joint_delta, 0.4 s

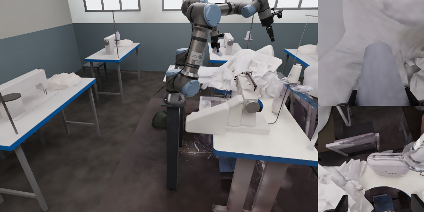R joints -48 -106 -73 -70 72 49, 662 -1 520, 46 1 -89, -17 -98 -9, 87. L joints -20 -92 -119 -57 77 41, 342 664 269, 23 -5 -97, 46 -88 15, 68. Camera 144 -1607 812, -17 86 -48, 98 18 -2

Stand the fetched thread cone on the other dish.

R503489537457528491501 L492548449540455481460
